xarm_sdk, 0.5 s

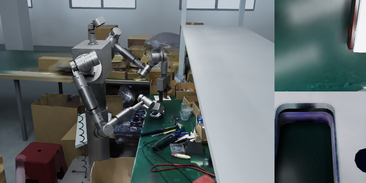R 371 38 32, 31 74 -60, 93 -37 1, 65. L 410 118 101, 0 -1 -100, -34 -94 1, 78. Camera 427 -1773 837, -10 93 -34, 99 11 0
right.set_servo_cartesian([371.2, 38.2, 31.8, 178.6, -53.1, 69.2])
right.set_gripper_position(709)
left.set_servo_cartesian([410.4, 118.4, 100.9, 179.7, -0.2, -19.7])
left.set_gripper_position(850)

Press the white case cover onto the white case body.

right.set_servo_cartesian([371.0, 37.6, 30.7, 178.4, -53.0, 69.8])
right.set_gripper_position(850)
left.set_servo_cartesian([410.3, 118.1, 101.0, 179.6, -0.3, -19.7])
